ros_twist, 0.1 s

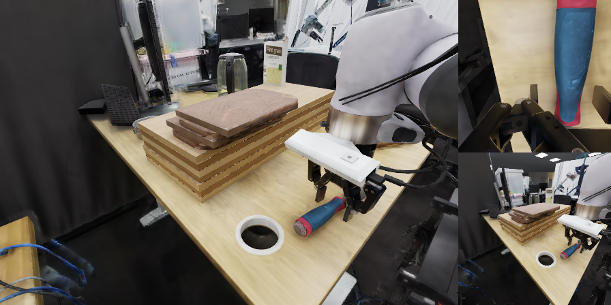R 310 149 21, 1 0 -100, 100 -9 1, 62. Camera 164 513 357, 70 -51 -50, -61 -79 -4

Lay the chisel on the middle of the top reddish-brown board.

twist: {linear: {x: 0.002, y: -0.003, z: 0.001}, angular: {x: 0.00, y: 0.00, z: 0.00}}
gripper: {position: 0.062}
